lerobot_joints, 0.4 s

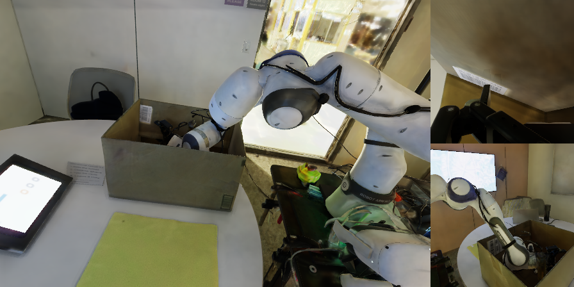R joints 6 71 -26 -87 -146 120 94, 762 -311 138, 83 -55 3, -1 -8 -100, 86. Camera 467 527 628, 1 -86 -52, -98 -10 15
{"j1.pos": 6.3, "j2.pos": 70.8, "j3.pos": -26.2, "j4.pos": -87.5, "j5.pos": -145.8, "j6.pos": 120.3, "j7.pos": 93.8, "grip.pos": 100}

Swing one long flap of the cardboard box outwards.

{"j1.pos": 9.4, "j2.pos": 64.1, "j3.pos": -26.2, "j4.pos": -95.2, "j5.pos": -146.6, "j6.pos": 120.8, "j7.pos": 98.3, "grip.pos": 99}
